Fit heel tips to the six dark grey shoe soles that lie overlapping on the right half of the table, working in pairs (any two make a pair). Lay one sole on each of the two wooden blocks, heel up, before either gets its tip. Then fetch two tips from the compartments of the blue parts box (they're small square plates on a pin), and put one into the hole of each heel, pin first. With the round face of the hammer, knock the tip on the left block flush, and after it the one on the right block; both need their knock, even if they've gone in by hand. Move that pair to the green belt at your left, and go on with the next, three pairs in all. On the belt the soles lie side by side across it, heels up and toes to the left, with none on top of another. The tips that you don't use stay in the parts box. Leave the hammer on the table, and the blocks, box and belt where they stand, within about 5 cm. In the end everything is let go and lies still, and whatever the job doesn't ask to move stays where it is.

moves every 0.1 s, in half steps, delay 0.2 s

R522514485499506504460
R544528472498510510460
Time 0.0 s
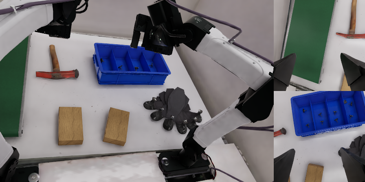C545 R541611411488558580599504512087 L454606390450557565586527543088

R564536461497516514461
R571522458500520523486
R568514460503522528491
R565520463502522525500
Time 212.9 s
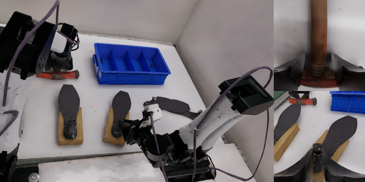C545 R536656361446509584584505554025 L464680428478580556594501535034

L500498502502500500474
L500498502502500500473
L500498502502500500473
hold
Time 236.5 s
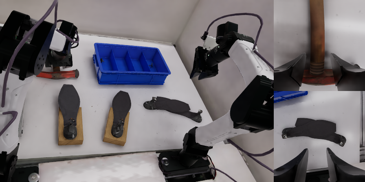C545 R604633414496588548600500509036 L464676430479578559594499535048

L497428489493500502500
L501384490
L504346491
L509352471502506500500
L513380450500514500500
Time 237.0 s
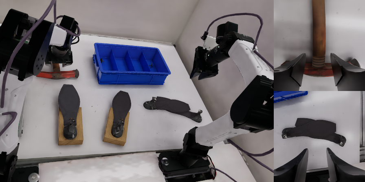C545 R604633414496588548600500509036 L463666429479579557594500535048

L519432433496530501500
L529466429496544501500
L538490425496554501500
L543496428498558500500
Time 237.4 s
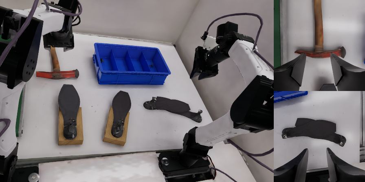C545 R604633414496588548600500509036 L464648423484577562596498528048

L550488434505560495500
L553482439510562494500
L555480438512562493500
L557482438512564493500
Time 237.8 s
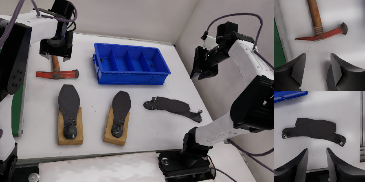C545 R604633414496588548600500509036 L468648410499579561600498505048

L558486436510564492500
L558488434508564492500
L559488432508564492500
L560490429506564491500
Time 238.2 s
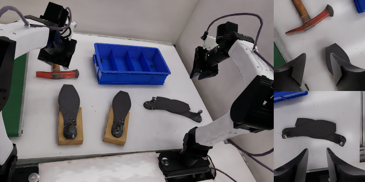C545 R604633414496588548600500509036 L473646400518577562598495479048

L559494422504566491500
L556496417502566490500
L556500411498566491500
L556502409498566491500
